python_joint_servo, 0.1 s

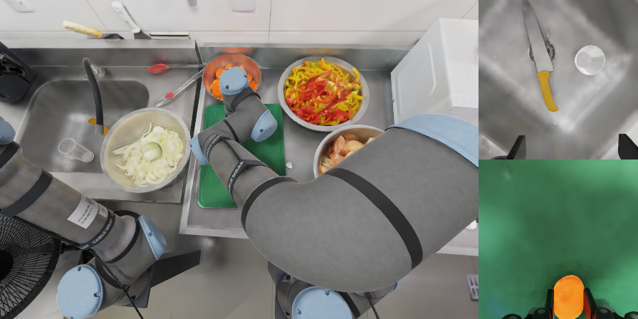R joints -53 -114 -109 -46 90 -151, 526 -51 233, 0 0 -100, -13 99 0, 30. L joints -42 -121 -69 -80 90 -175, 573 712 408, 0 0 -100, -67 74 0, 88. Camera 152 -118 1020, 32 7 -94, 8 -100 -5
right.servo_j([-0.924, -1.994, -1.910, -0.809, 1.568, -2.634])
right.gripper.move(0.030)
left.servo_j([-0.739, -2.113, -1.210, -1.388, 1.568, -3.046])
left.gripper.move(0.088)

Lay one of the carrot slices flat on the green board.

right.servo_j([-0.923, -1.995, -1.913, -0.805, 1.568, -2.632])
right.gripper.move(0.000)
